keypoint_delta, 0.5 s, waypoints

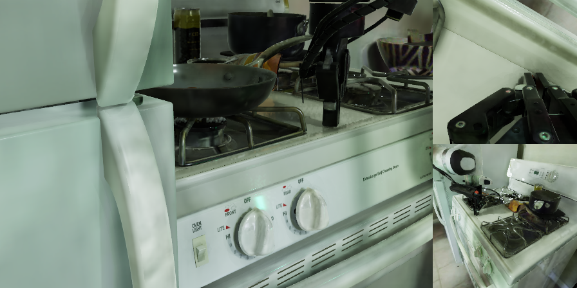R 166 179 700, 1 100 -1, -38 -1 -92, 9. Camera 194, 0 30 95, 100 0 0

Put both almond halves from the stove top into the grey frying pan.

R493434501496500490503499506
